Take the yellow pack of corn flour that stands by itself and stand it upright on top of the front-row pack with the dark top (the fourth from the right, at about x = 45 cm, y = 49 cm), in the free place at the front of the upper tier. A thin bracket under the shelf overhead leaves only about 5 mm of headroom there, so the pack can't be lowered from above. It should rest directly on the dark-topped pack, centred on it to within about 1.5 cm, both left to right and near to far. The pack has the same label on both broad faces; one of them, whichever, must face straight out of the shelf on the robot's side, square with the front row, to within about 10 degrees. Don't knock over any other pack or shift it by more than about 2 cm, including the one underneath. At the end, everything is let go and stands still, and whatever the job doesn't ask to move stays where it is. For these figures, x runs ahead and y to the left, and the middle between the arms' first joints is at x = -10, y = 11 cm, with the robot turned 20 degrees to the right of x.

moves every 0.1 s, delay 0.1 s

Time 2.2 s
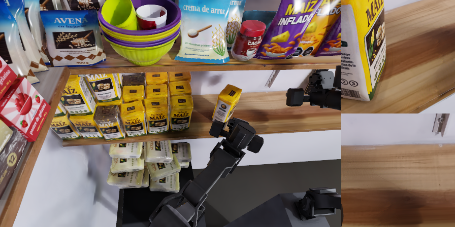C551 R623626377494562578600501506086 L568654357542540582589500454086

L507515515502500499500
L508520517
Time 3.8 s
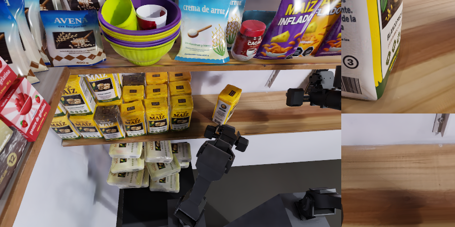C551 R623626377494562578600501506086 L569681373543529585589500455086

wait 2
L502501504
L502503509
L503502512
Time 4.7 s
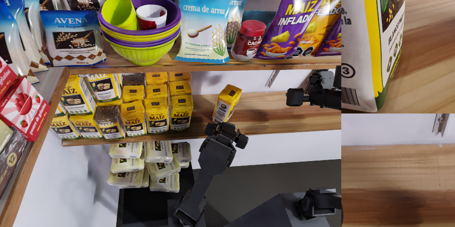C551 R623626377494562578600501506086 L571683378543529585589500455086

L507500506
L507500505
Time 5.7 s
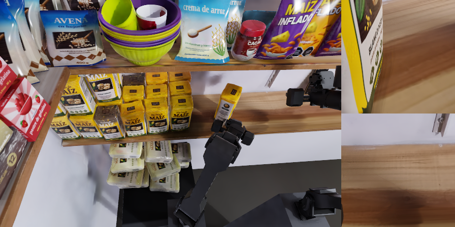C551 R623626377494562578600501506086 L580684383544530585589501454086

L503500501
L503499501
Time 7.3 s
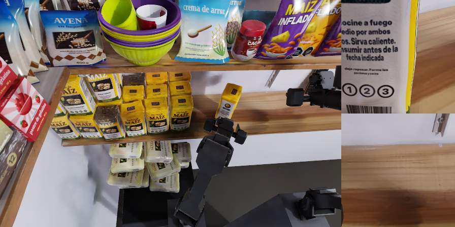C551 R623626377494562578600501506086 L570678382546523586588499453086

L492492504504500498500
L493493503503500499500
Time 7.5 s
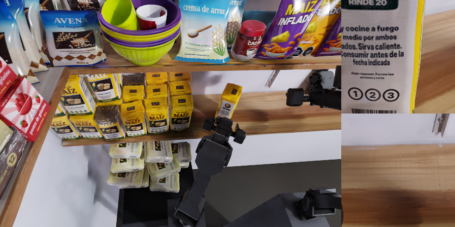C551 R623626377494562578600501506086 L568676383546520587588499453086

L493494503503500499500
L492492504503500498500
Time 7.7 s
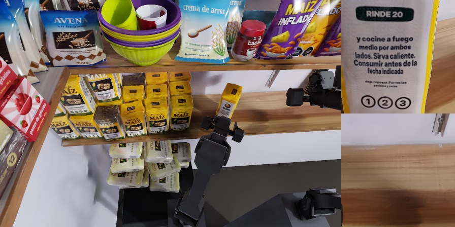C551 R623626377494562578600501506086 L567675383546519587588499453086

L493494503503500498500
L493494503503500498500
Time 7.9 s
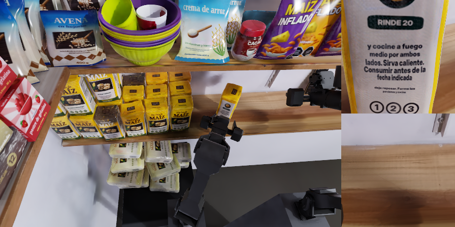C551 R623626377494562578600501506086 L565674384546516587588499453086

L492493504503501498500
L493494503
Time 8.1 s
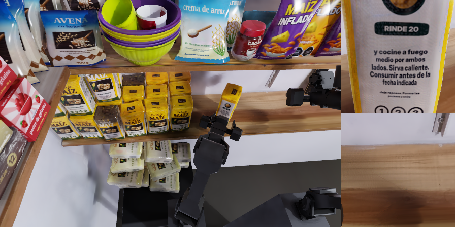C551 R623626377494562578600501506086 L564673384547514587588499453086

L497498501
hold
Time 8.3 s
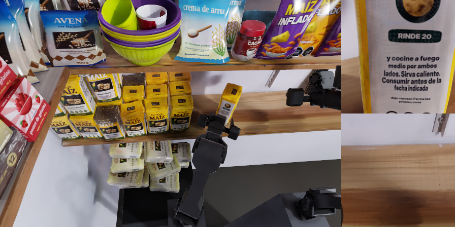C551 R623626377494562578600501506086 L563672385548513587588499452086

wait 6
L501500504501499500500
L503501508500498500500
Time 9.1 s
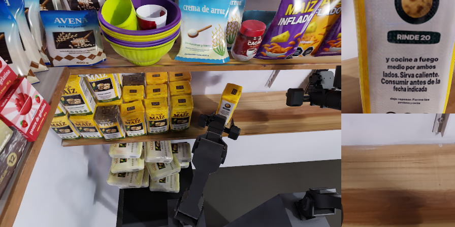C551 R623626377494562578600501506086 L563672385547513587588499452086

L506501512
L506500513
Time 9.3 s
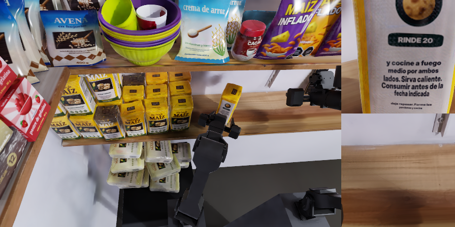C551 R623626377494562578600501506086 L564672387546512588588499453086

L505500511
L505500512
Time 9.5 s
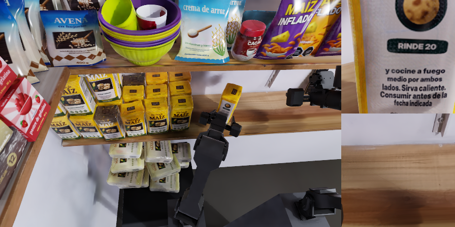C551 R623626377494562578600501506086 L565672390546513588589499454086

L507501513
L506500512
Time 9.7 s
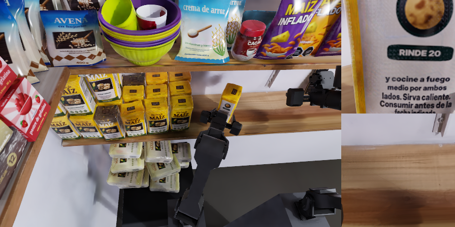C551 R623626377494562578600501506086 L566672392546513588589499454086

L507500512
L507500512
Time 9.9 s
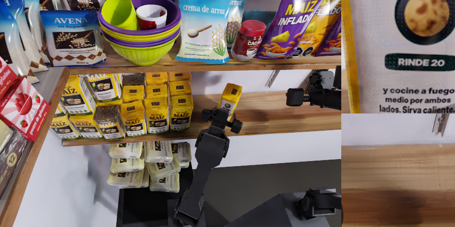C551 R623626377494562578600501506086 L567672394546513588589499454086

L505499512
L506500512
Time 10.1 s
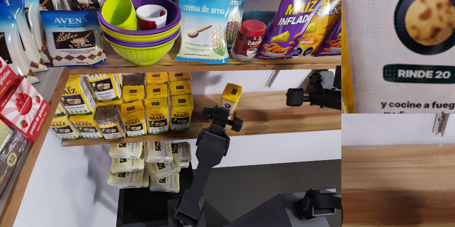C551 R623626377494562578600501506086 L569672396546513588589499454086

L506500513
L506500512
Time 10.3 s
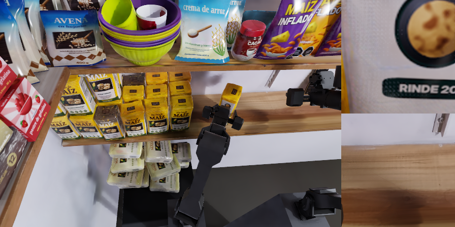C551 R623626377494562578600501506086 L570672399546513588589499454086

L506501510
L505500509
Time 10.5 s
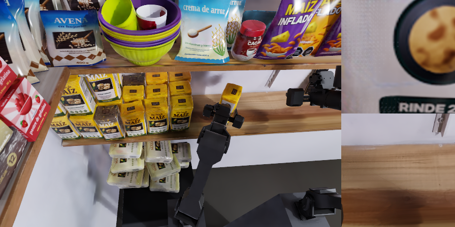C551 R623626377494562578600501506086 L571673401546513588589499454086

L504500509
L504500507
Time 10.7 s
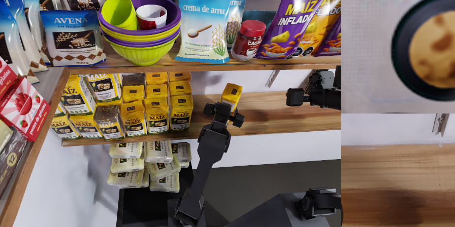C551 R623626377494562578600501506086 L572673403546513588589499454086

L502500505
L500500503
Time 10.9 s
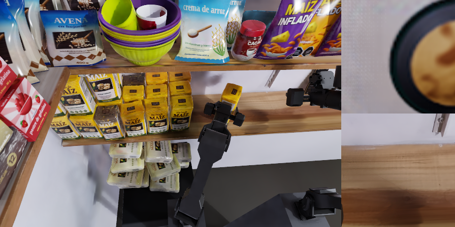C551 R623626377494562578600501506086 L572673404546513588589499454086

L500500502
L501499501501500500460
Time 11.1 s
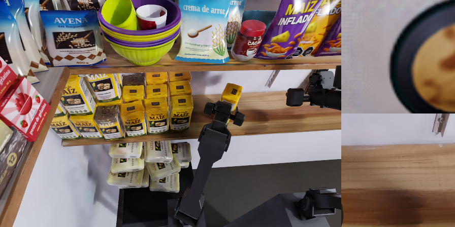C551 R623626377494562578600501506086 L573673404546513588589499454086

L501500501500500500460
L500500501500500500460
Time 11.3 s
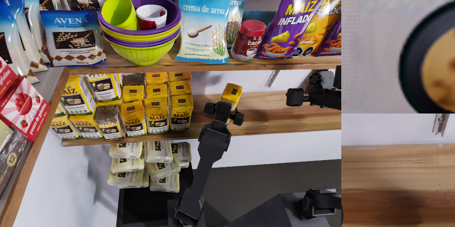C551 R623626377494562578600501506086 L572673404545513588589499454072

L501499501500500500460
L500500500500500500460
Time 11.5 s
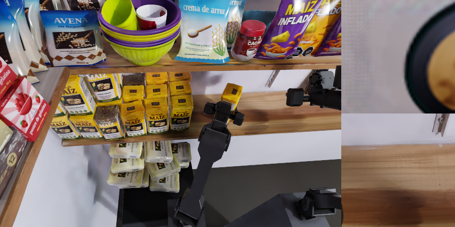C551 R623626377494562578600501506086 L572673405545513588589499454071

L501499500500500500460
L500501500500500500460
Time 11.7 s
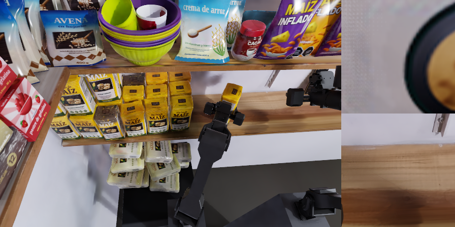C551 R623626377494562578600501506086 L572673405545513588589499454070

L500494500
L500489500
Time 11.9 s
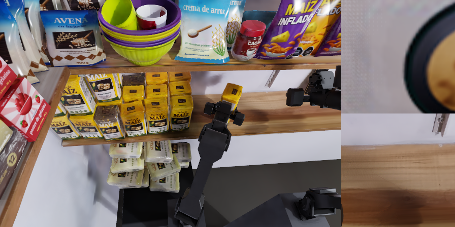C551 R623626377494562578600501506086 L572673405545513588589499454070

L500488500
L500485500
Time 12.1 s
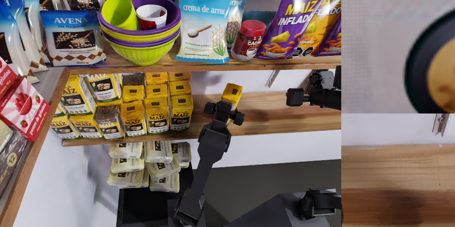C551 R623626377494562578600501506086 L572673404545516588589499454070

L500480501
L501481501
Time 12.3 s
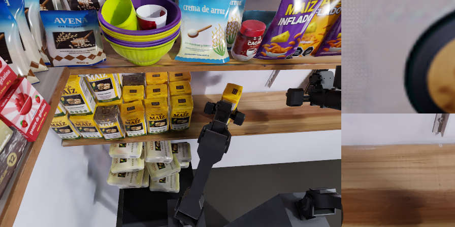C551 R623626377494562578600501506086 L572672404545517587589499454070

L500485502
L499488502
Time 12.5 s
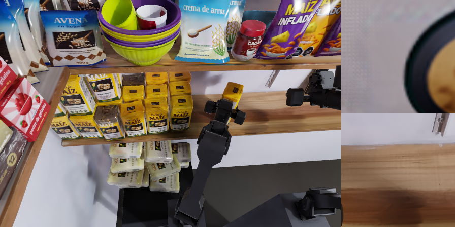C551 R623626377494562578600501506086 L573671404545517587589499454070

L500490502
L500490502
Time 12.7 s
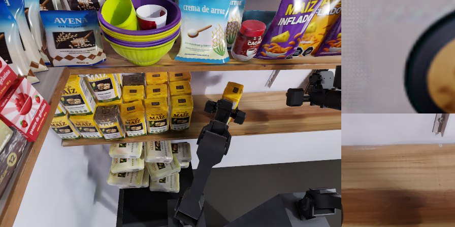C551 R623626377494562578600501506086 L573671404545517587589499454070

L500489502
L500490502
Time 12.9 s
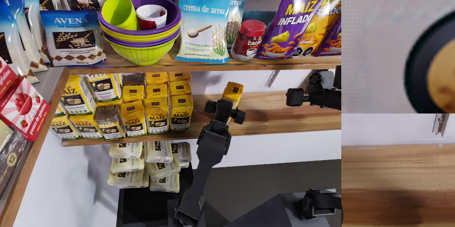C551 R623626377494562578600501506086 L573670404545517587589499454070

L500493501
L500496500
